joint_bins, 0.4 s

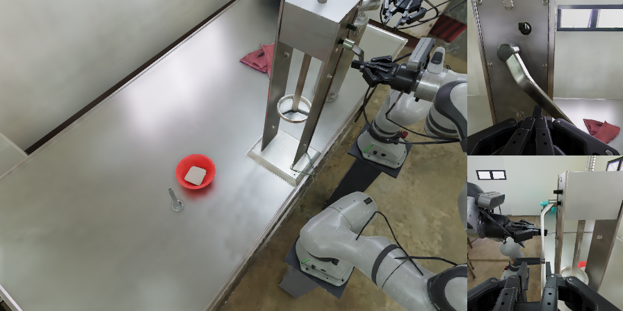R joints 14 -75 -35 -140 40 80 -75, 168 -254 624, 7 96 -28, 100 -7 0, 30. L joints -22 -70 -48 -142 26 128 -73, 189 -58 594, 99 -3 -17, -3 -100 0, 0. Camera 86 706 1198, 31 -42 -85, -81 -58 -1

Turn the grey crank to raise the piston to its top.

128 128 128 128 128 128 128 87 154 152 123 179 127 114 140 0
